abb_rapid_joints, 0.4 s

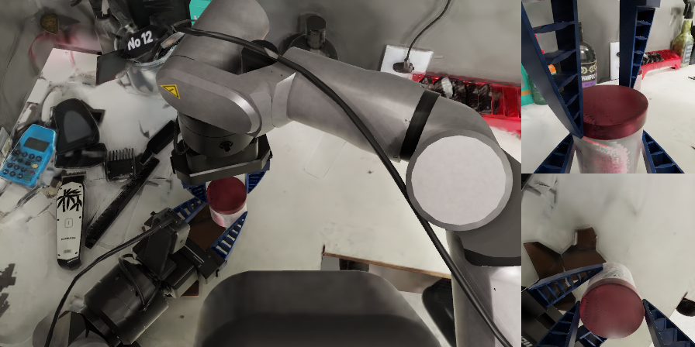R joints -128 -28 96 -65 55 -85 138, 384 39 127, 0 0 -100, 23 -97 0, 55. L joints 10 23 -13 -136 -119 -28 -51, 381 41 85, 74 -67 0, -67 -74 0, 53. Camera -1 10 857, 49 -2 -87, -2 -100 1
T_ROB_R: MoveAbsJ [-127.5,-28.0,95.6,-65.1,55.3,-84.5,138.4], vmax, fine, tool0;
T_ROB_R: g_MoveTo 55.0;
T_ROB_L: MoveAbsJ [9.6,22.9,-13.3,-135.8,-119.1,-28.1,-51.2], vmax, fine, tool0;
T_ROB_L: g_MoveTo 52.7;

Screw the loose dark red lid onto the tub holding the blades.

T_ROB_R: MoveAbsJ [-127.5,-28.0,95.6,-65.1,55.3,-84.5,138.7], vmax, fine, tool0;
T_ROB_R: g_MoveTo 72.2;
T_ROB_L: g_MoveTo 11.4;
